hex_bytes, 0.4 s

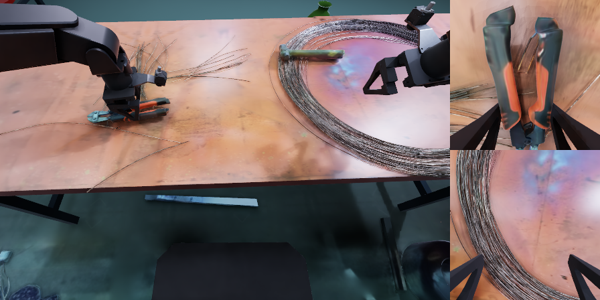R 360 311 343, -9 91 40, 98 0 22, 99. L -240 405 359, -1 100 -2, 17 -2 -98, 54. Base. Camera 429, 0 87 50, 100 0 0

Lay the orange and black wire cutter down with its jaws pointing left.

80080080080080080002D8237DA6F4830810812DB7800800800
